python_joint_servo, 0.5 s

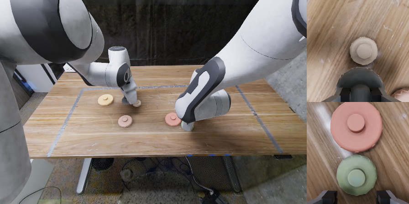R joints 14 19 -1 -145 1 164 -3, 442 -151 60, 0 0 -100, 87 -50 0, 43. L joints -3 32 -4 -115 4 148 96, 595 179 74, -1 0 -100, -87 -50 0, 21. Camera 20 37 629, 69 0 -72, -2 -100 -1
right.servo_j([0.241, 0.333, -0.017, -2.530, 0.015, 2.857, -0.053])
right.gripper.move(0.043)
left.servo_j([-0.060, 0.566, -0.066, -2.014, 0.067, 2.575, 1.668])
left.gripper.move(0.021)

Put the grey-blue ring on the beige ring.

right.servo_j([0.242, 0.333, -0.017, -2.530, 0.015, 2.857, -0.051])
right.gripper.move(0.044)
left.servo_j([-0.101, 0.606, -0.072, -1.951, 0.073, 2.554, 1.619])
left.gripper.move(0.000)
